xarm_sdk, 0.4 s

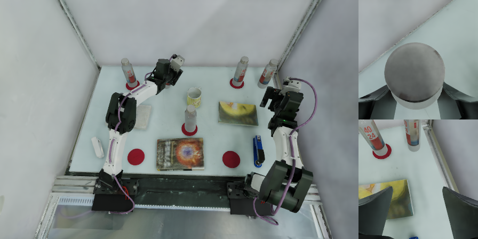R 370 -422 208, 91 -24 -34, -25 -97 0, 87. L 606 74 116, 84 -30 -45, -47 -81 -34, 57. Camera -175 -24 950, 50 5 -86, 4 -100 -3
right.set_servo_cartesian([370.2, -422.2, 207.8, -179.8, -70.2, -14.9])
right.set_gripper_position(845)
left.set_servo_cartesian([605.8, 74.4, 115.7, -142.3, -55.8, -62.7])
left.set_gripper_position(560)

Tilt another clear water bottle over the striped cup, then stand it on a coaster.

right.set_servo_cartesian([370.3, -422.3, 208.0, -179.8, -70.2, -14.9])
right.set_gripper_position(846)
left.set_servo_cartesian([586.2, 38.8, 169.4, -121.5, -51.0, -85.1])
left.set_gripper_position(289)
